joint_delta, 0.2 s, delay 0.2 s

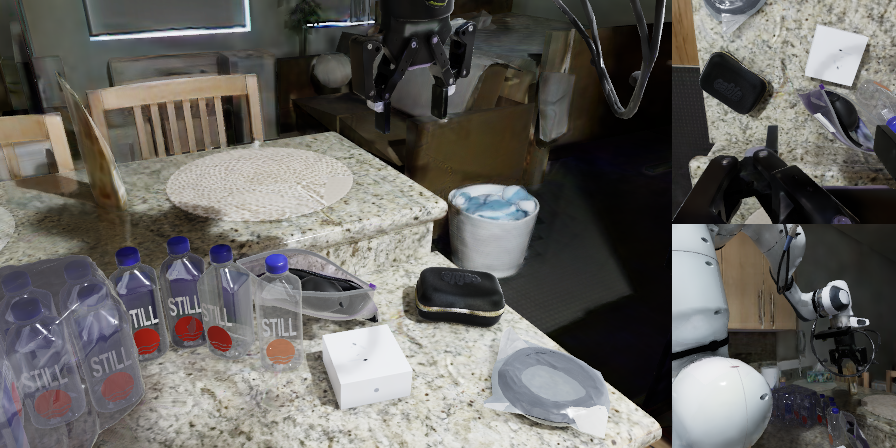R joints 1 -12 7 -131 -4 123 12, 492 49 369, 6 -8 -99, 3 100 -8, 72. Camera 24 405 541, 77 -43 -47, -48 -88 0

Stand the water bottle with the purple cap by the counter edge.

R537712540608497579599491
